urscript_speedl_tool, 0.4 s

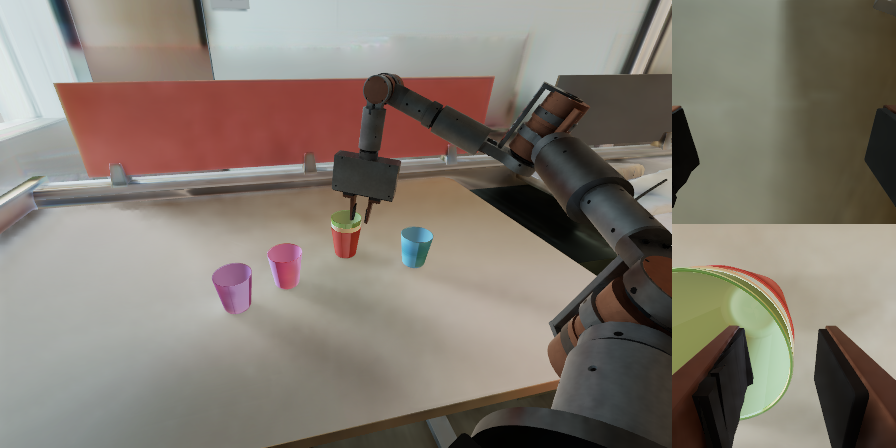R 60 359 691, -8 100 0, 95 8 -30, 28. L -621 949 -70, -31 91 27, 80 9 59, 72. Base. Head -36 29. Camera 476, 0 49 87, 100 0 0

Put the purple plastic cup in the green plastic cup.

speedl(in_tool([-0.001, 0.003, -0.042, -0.01, -0.01, 0.03]), a=5) # right
rq_move(158) # right
speedl(in_tool([0.000, 0.000, 0.000, 0.00, 0.00, 0.00]), a=5) # left
rq_move(2) # left
set_base([0.000, 0.000, 0.000])
set_head([0.00, 0.00])
